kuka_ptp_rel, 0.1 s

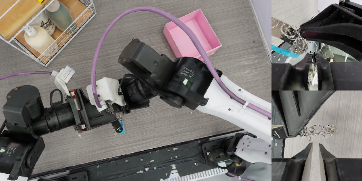R joints 46 94 86 -49 -35 -38, 213 32 217, -10 72 -69, 99 11 -3, 16. L joints -22 63 46 -21 53 -53, 185 66 242, 14 -92 -38, -3 -39 92, 7. Camera 141 5 764, 18 -4 -98, -22 -98 0

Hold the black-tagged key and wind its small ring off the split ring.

R: PTP_REL {A1 -1.33, A2 -1.85, A3 -4.85, A4 6.70, A5 -3.26, A6 2.08}
R: GRIP(16.2)
L: PTP_REL {A1 -0.14, A2 -0.11, A3 -0.11, A4 0.19, A5 -0.23, A6 -0.18}
L: GRIP(0.0)
